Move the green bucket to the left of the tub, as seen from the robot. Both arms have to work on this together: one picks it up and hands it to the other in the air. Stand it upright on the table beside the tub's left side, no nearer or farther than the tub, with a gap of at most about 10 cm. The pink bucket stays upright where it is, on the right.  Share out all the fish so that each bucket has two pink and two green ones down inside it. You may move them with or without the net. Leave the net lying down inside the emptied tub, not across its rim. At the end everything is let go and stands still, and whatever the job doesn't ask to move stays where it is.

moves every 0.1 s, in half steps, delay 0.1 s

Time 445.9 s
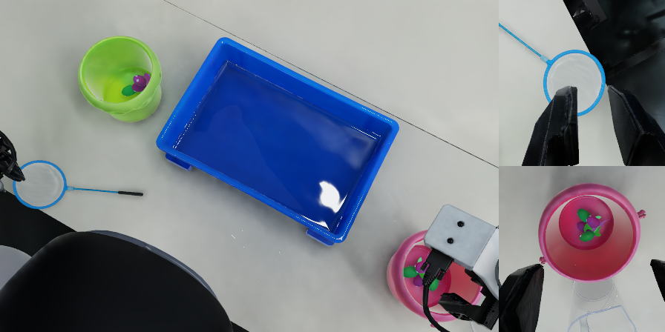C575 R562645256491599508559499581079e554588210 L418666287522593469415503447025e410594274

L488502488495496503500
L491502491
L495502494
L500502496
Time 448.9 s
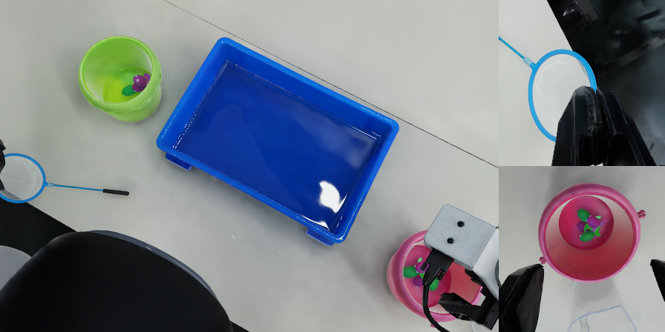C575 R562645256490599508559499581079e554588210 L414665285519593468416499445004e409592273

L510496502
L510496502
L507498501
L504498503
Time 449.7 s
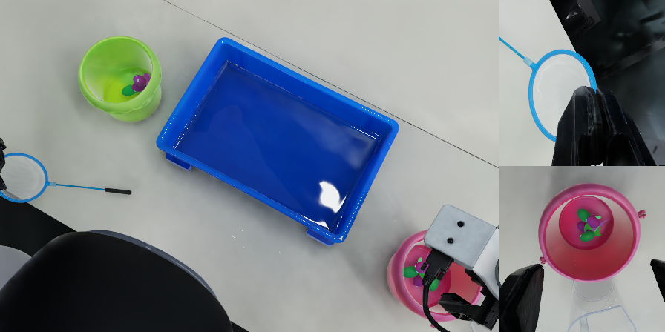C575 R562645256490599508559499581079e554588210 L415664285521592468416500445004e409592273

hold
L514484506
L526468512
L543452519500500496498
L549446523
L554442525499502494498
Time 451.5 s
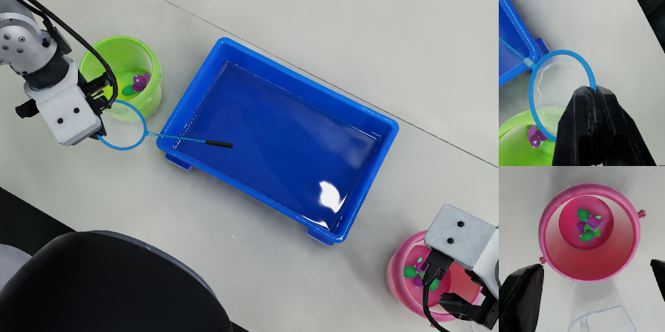C575 R562645256490599508559499581079e554588210 L454650300526590465414505449003e416595281

L584504517502502495498
L584502517504502494498
L583502516504502494498
L584500513503502492498
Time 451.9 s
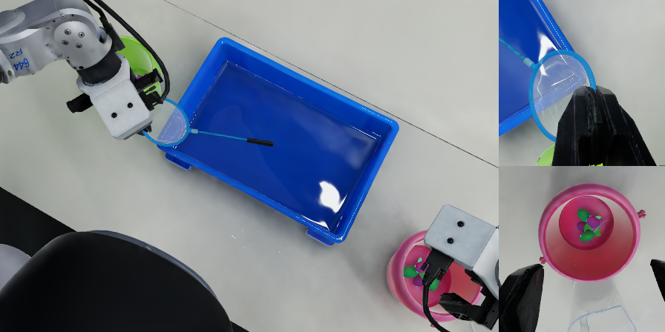C575 R562645256490599508559499581079e554588210 L468653302527589464413507451003e423599288

L585500510503502492498
L586500508503502492498
L586500503503502492498
L586506499503502492498
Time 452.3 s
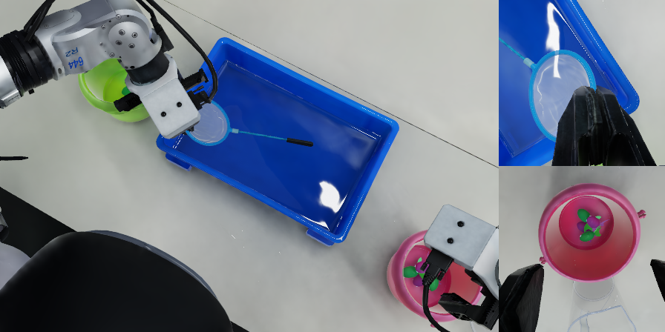C575 R562645256490599508559499581079e554588210 L482655302529588463413509452003e431603292

L580512501504502494498
L557532504505502496498
L536550505505500496498
L518564505505500496498
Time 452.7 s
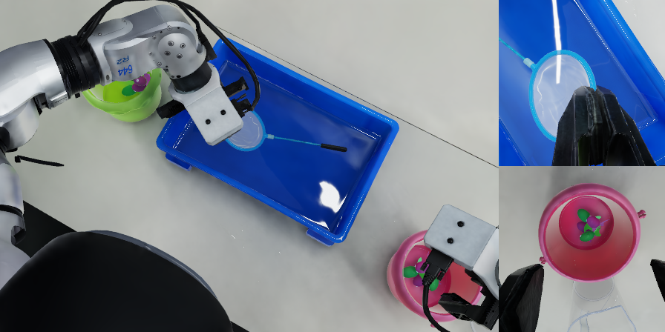C575 R562645256490599508559499581079e554588210 L493660302531588463413510452003e440608294

L513568505505502496498
L513558505505504496498
L512552506503504496498
L511532504
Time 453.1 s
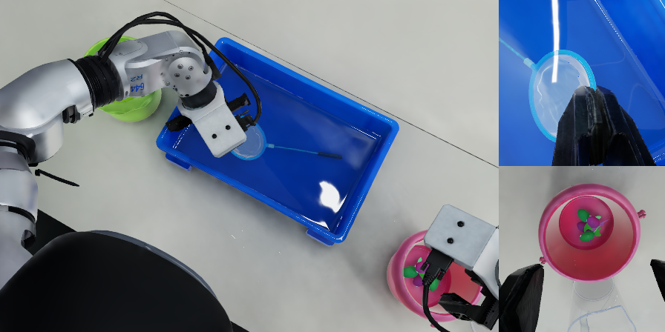C575 R562645256490599508559499581079e554588210 L494673302531588463413511452003e445614293

L508518503
L503508501503502501524
L504504498503500501524
L505500497502502499516
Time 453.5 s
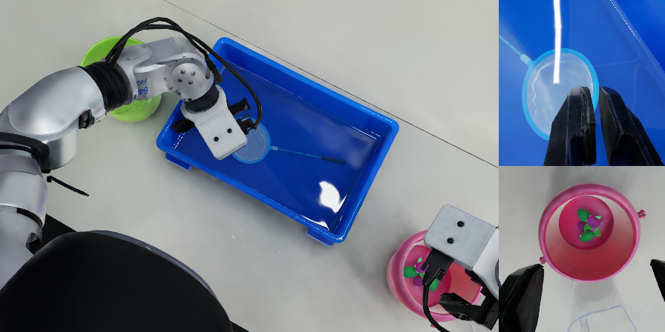C575 R562645256490599508559499581079e554588210 L494677302532588464413512452016e447617292

L513492498
L513492498
L514492498
L513492498
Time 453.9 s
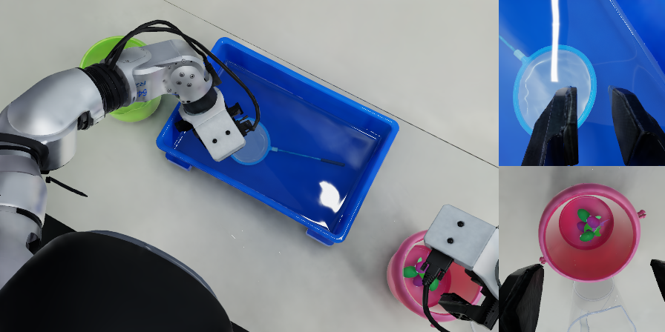C575 R562645256490599508559499581079e554588210 L494678302531588464413512452025e447617292

L509476500
L506460499
L505442497
L505436496
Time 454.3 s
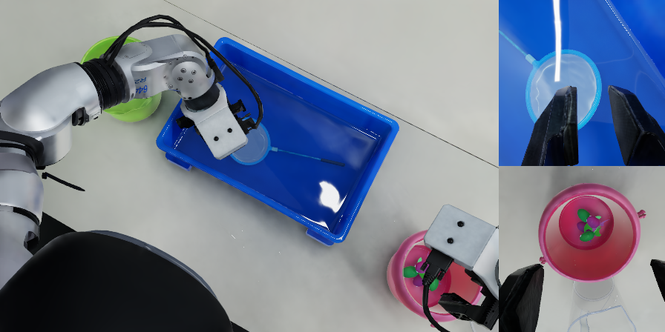C575 R562645256490599508559499581079e554588210 L495674303531588465412513454025e446615293

L506432495
L505432496
L505430496496500497529
L505430496496498497529e485478501
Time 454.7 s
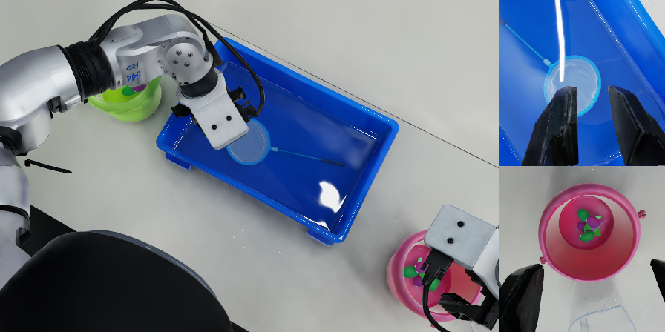C575 R562645256490599508559499581079e554588210 L495662303531588465412513454031e442608294

L504430498497498499540e487476500
L506426499498498496529
L502452499499500498516
L504476498
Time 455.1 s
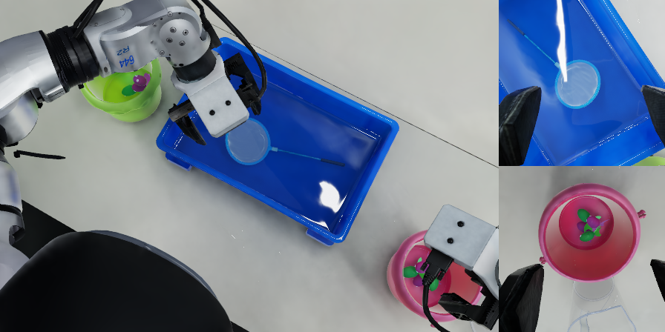C575 R562645256490599508559499581079e554588210 L495651303531588464412512454077e440604295

L504492498
L504492500
L504494500
L504494500
L503494501
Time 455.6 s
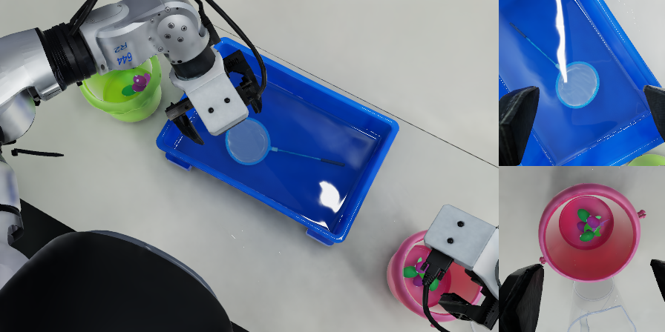C575 R562645256490599508559499581079e554588210 L495650302531588464412512454079e440603295

L501496502
hold
hold
hold
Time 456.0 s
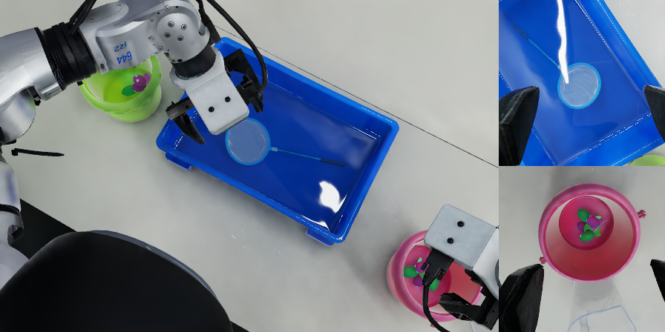C575 R562645256490599508559499581079e554588210 L495649302532588464412513454079e440603295

hold
hold
hold
hold
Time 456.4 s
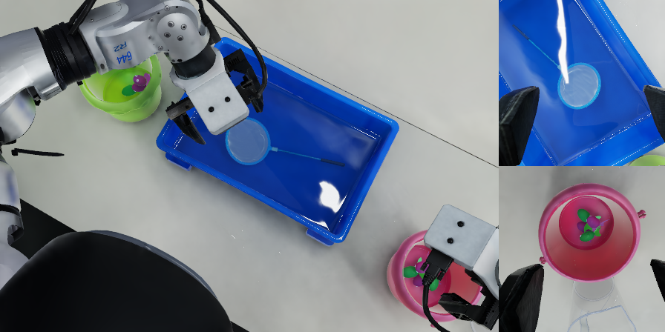C575 R562645256490599508559499581079e554588210 L495649302532588464412513454079e440603295

hold
hold
hold
hold
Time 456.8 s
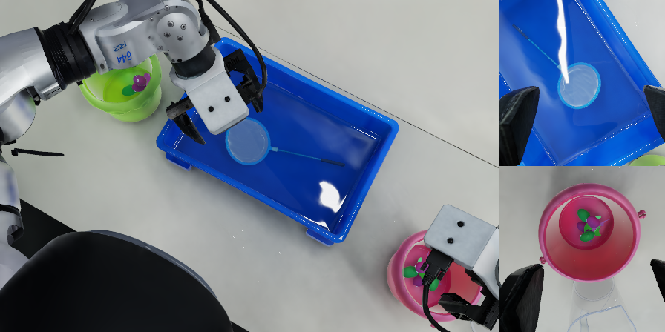C575 R562645256490599508559499581079e554588210 L495649302532588464412513454079e440603295

hold
hold
hold
hold
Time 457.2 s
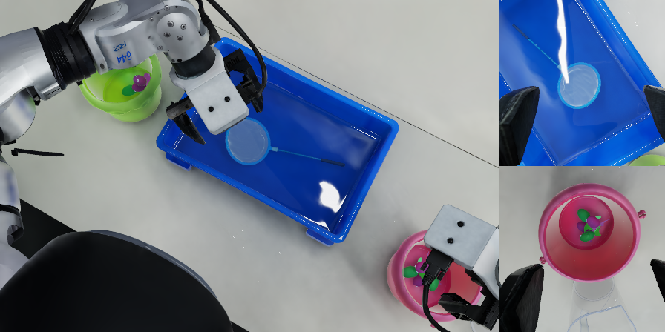C575 R562645256490599508559499581079e554588210 L495649302532588464412513454079e440603295

done
